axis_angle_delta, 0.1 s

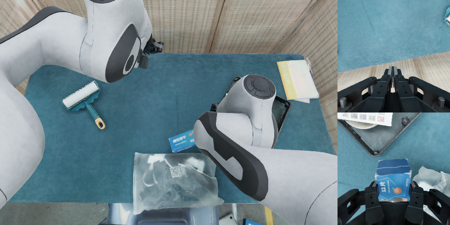R 455 -185 158, 2 6 -100, -95 -31 -4, 46. L 632 65 358, 38 -6 -92, 19 98 1, 1. Camera 226 -19 863, 37 1 -93, 4 -100 1

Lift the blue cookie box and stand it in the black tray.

right position: 0.3 0.4 5.3; rotation: -0.75 -0.34 0.57 13.1; gripper: 4.6
left position: 0.0 0.0 0.0; rotation: -0.47 -0.87 -0.15 0.1; gripper: 0.0
